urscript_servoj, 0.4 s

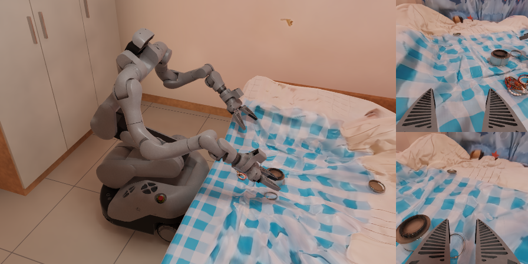R joints -27 -23 -5 -97 12 -63 21, 732 -234 136, 75 26 -61, 32 -95 0, 59. L joints 66 32 -14 -139 -40 69 -3, 526 228 140, 75 -28 -60, -34 -94 0, 119. Base. Camera 757 -1528 1274, -24 79 -56, 95 30 0
servoj([-0.4784, -0.4035, -0.0895, -1.6934, 0.2057, -1.1015, 0.3730]) # right
rq_move(130) # right
servoj([1.1495, 0.5641, -0.2408, -2.4334, -0.6955, 1.1986, -0.0464]) # left
rq_move(2) # left
set_base([0.000, 0.000, 0.0000])

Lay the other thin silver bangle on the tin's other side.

servoj([-0.5368, -0.4156, -0.1674, -1.7820, 0.3145, -1.0838, 0.1932]) # right
rq_move(128) # right
set_base([0.000, 0.000, 0.0001])
